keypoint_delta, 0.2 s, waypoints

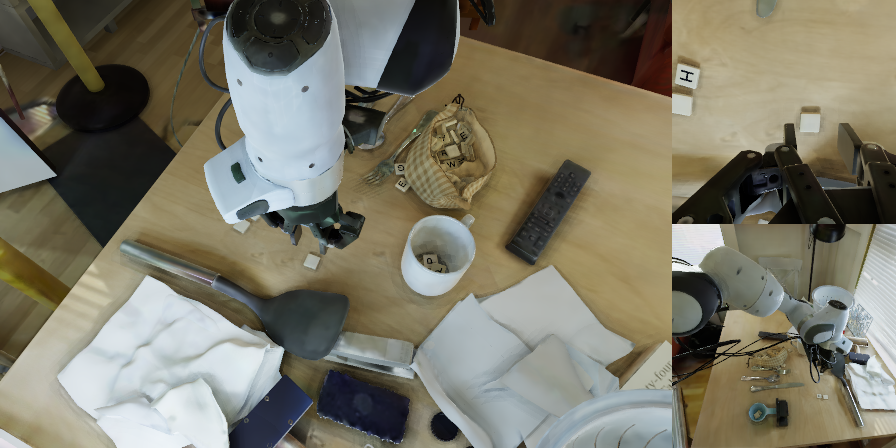R -34 536 264, 1 100 3, 94 0 -33, 37. Camera 596, 0 88 47, 100 0 0

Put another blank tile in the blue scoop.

R501521497503501495492501493
